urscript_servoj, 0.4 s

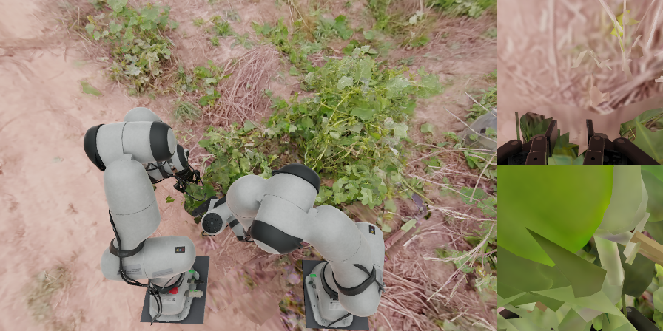R joints 74 37 -13 -129 -64 171 86, 254 160 55, 34 5 -94, 61 -77 19, 46. L joints 9 33 -4 -135 -21 149 -18, 405 299 45, -25 -24 -94, 68 -73 0, 37. Camera -151 31 1277, 50 0 -87, 3 -100 2
servoj([1.2909, 0.6443, -0.2323, -2.2519, -1.1108, 2.9803, 1.5052]) # right
rq_move(124) # right
servoj([0.1526, 0.5686, -0.0735, -2.3606, -0.3619, 2.6077, -0.3225]) # left
rq_move(150) # left

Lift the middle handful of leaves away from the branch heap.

servoj([1.2395, 0.7328, -0.1713, -2.1355, -1.0419, 2.9549, 1.4377]) # right
rq_move(125) # right
servoj([0.1777, 0.6390, -0.0364, -2.2780, -0.3384, 2.5816, -0.2842]) # left
rq_move(149) # left
